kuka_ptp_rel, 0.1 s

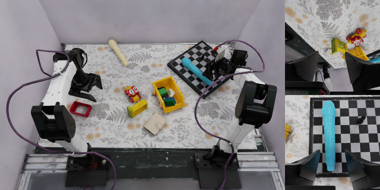R joints -14 106 70 -11 -40 -34, 462 -321 108, 67 49 -56, 60 -80 1, 63. L joints 0 93 89 -85 5 -72, 276 257 187, 1 -9 -100, 95 -31 4, 67. Camera -174 35 950, 50 1 -87, -1 -100 -1

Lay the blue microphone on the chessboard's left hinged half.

R: PTP_REL {A1 0.05, A2 0.02, A3 -0.21, A4 0.28, A5 0.07, A6 0.07}
R: GRIP(64.3)
L: GRIP(67.6)
